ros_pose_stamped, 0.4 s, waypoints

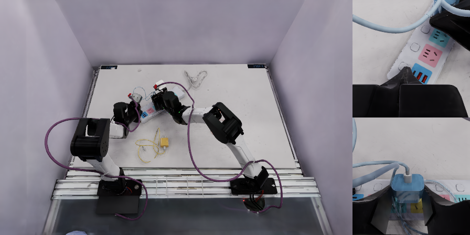R 462 150 75, 76 59 -26, 61 -79 1, 43. L 396 239 49, 84 -34 -43, -38 -92 0, 0. Camera -182 25 946, 51 2 -86, -1 -100 -2
right_pose: {position: {x: 0.4624, y: 0.1499, z: 0.0745}, orientation: {x: -0.751, y: -0.259, z: -0.576, w: 0.195}}
right_gripper: {position: 0.0433}
left_pose: {position: {x: 0.3964, y: 0.2387, z: 0.0494}, orientation: {x: 0.830, y: -0.165, z: 0.523, w: 0.101}}
left_gripper: {position: 0.0000}

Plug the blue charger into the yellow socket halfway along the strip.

right_pose: {position: {x: 0.4693, y: 0.1410, z: 0.0707}, orientation: {x: -0.741, y: -0.253, z: -0.591, w: 0.196}}
right_gripper: {position: 0.0000}
left_pose: {position: {x: 0.3794, y: 0.2389, z: 0.0244}, orientation: {x: 0.858, y: -0.158, z: 0.477, w: 0.103}}
